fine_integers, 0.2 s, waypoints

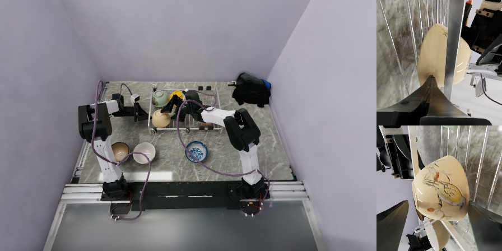R 401 100 101, 36 82 -44, 5 -49 -87, 85. L 403 209 71, 20 -94 -28, 0 -28 96, 0. Camera -123 9 855, 51 -2 -86, -2 -100 2
40097,10034,10132,-20482,1743,-4050,8544,40341,20915,7134,18494,1398,1834,0

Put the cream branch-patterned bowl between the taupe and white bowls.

39880,10195,8764,-20783,1992,-3809,8600,40342,21019,7330,18464,1510,1868,0
